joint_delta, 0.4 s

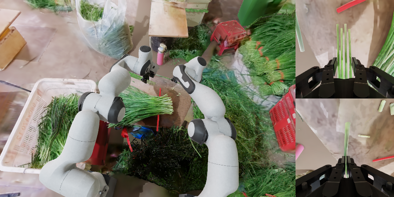R joints 6 71 14 -47 14 131 61, 818 -50 81, 17 44 -88, -96 28 -4, 4. L joints -9 58 -4 -62 5 123 47, 768 151 86, 4 0 -100, -96 27 -4, 32. Camera 12 -28 1130, 49 11 -86, 21 -98 -1

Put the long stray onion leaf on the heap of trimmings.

R499493499492500498501497 L500500500500500500500499
